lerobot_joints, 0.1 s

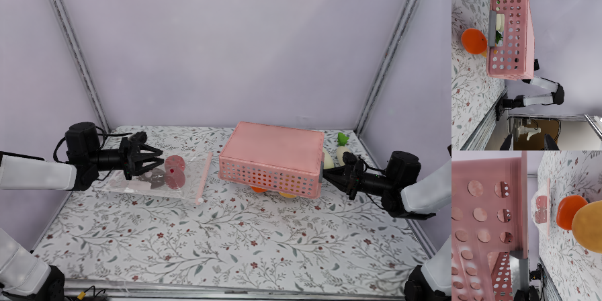R joints -6 98 26 58 -72 77, 327 -269 153, 39 92 -7, -2 -7 -100, 3. L joints -6 89 39 38 73 -80, 314 200 226, 16 -99 -6, 2 -6 100, 25. Camera -181 6 668, 76 2 -64, 2 -100 -1
{"right_j1.pos": -5.7, "right_j2.pos": 97.8, "right_j3.pos": 26.4, "right_j4.pos": 58.2, "right_j5.pos": -72.2, "right_j6.pos": 77.1, "right_grip.pos": 3, "left_j1.pos": -6.2, "left_j2.pos": 89.0, "left_j3.pos": 39.0, "left_j4.pos": 38.3, "left_j5.pos": 73.3, "left_j6.pos": -80.2, "left_grip.pos": 29}

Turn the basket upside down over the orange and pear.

{"right_j1.pos": -7.5, "right_j2.pos": 98.8, "right_j3.pos": 24.5, "right_j4.pos": 57.0, "right_j5.pos": -71.3, "right_j6.pos": 75.5, "right_grip.pos": 0, "left_j1.pos": -6.2, "left_j2.pos": 89.0, "left_j3.pos": 39.0, "left_j4.pos": 38.3, "left_j5.pos": 73.3, "left_j6.pos": -80.2, "left_grip.pos": 29}
